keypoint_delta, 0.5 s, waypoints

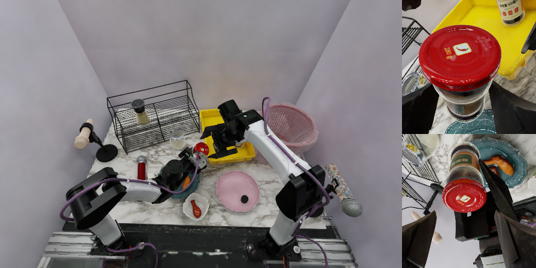R 27 620 435, -39 89 24, 32 37 -87, 81. L -20 702 453, 55 9 83, 71 47 -52, 65. Camera 846, 0 78 63, 100 0 0

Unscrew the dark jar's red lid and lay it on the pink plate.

R482520505501501500501501500 L500500500471481521529519479
